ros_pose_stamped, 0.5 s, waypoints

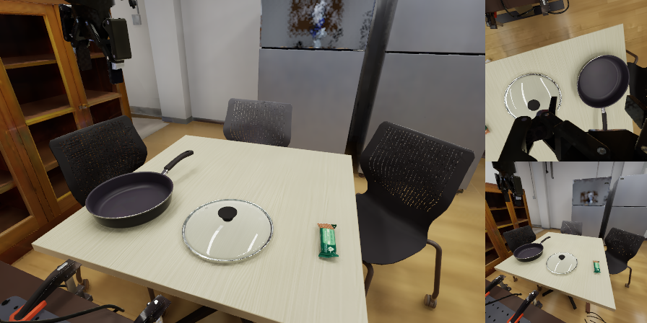R 384 81 475, 5 18 -98, 21 96 18, 87. Camera 18 -332 552, 83 32 -46, 35 -94 -1
pose: {position: {x: 0.3845, y: 0.0810, z: 0.4754}, orientation: {x: 0.106, y: 0.990, z: 0.091, w: 0.015}}
gripper: {position: 0.0871}

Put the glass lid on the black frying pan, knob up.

pose: {position: {x: 0.5027, y: -0.0071, z: 0.3220}, orientation: {x: 0.097, y: 0.995, z: 0.030, w: 0.004}}
